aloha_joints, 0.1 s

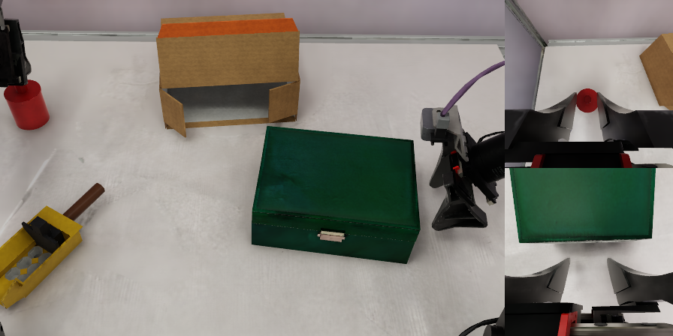R joints -16 100 59 -56 -45 -101, 286 -282 46, 10 71 -70, 99 -13 2, 78. L joints 12 106 63 18 15 7, 510 396 120, 92 -2 -40, -3 -100 0, 39. Camera -246 -5 699, 67 0 -74, 1 -100 1
[0.214, 1.853, 1.102, 0.321, 0.253, 0.119, 0.48, -0.271, 1.751, 1.032, -0.979, -0.787, -1.766, 0.95]

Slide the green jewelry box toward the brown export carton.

[0.214, 1.853, 1.102, 0.321, 0.253, 0.119, 0.49, -0.268, 1.749, 1.035, -1.004, -0.821, -1.767, 0.97]
